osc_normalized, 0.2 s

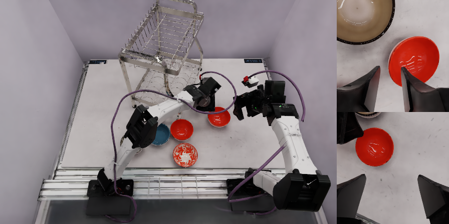R 298 -281 200, 66 30 -69, 44 -90 3, 85. L 358 -146 94, 46 -32 -83, -16 -95 28, 36. Camera -177 25 969, 51 2 -86, 0 -100 -3

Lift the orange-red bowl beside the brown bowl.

[0.000, 0.000, 0.000, 0.000, 0.000, 0.000, -1.00, -0.002, -0.016, -0.061, 0.000, 0.000, 0.000, 0.17]
